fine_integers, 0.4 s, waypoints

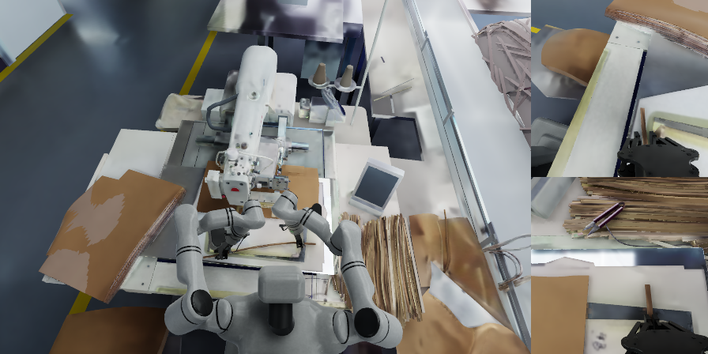R 354 -84 19, 1 -26 -97, -100 -3 0, 7. L 274 250 29, -13 43 -89, 96 28 0, 21. Camera -147 42 1201, 57 3 -82, 8 -100 1
35389,-8394,1915,21115,-20499,2798,700,27424,25031,2935,-16434,-21936,-3939,2119

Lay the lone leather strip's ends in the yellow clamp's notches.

35378,-8395,1910,21111,-20496,2800,0,27689,25371,1266,-16641,-21836,-4030,2115
